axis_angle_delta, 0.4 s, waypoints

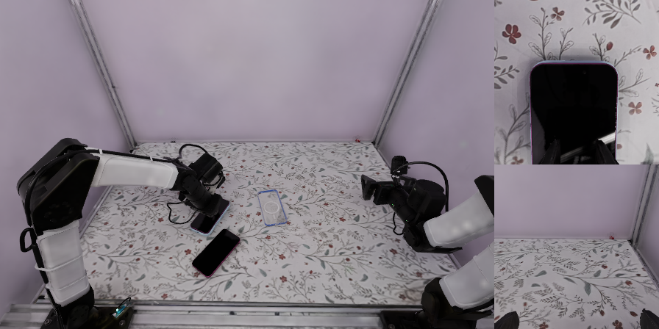R 375 -395 131, 99 7 -12, 7 -100 -1, 94. L 323 141 34, 32 -17 -93, -43 -90 2, 31. Camera -175 4 651, 76 2 -65, 2 -100 -2

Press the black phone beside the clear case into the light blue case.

right position: 0.0 0.0 0.0
left position: -0.6 0.7 -1.7; rotation: 0.74 0.67 0.00 2.7; gripper: 3.0
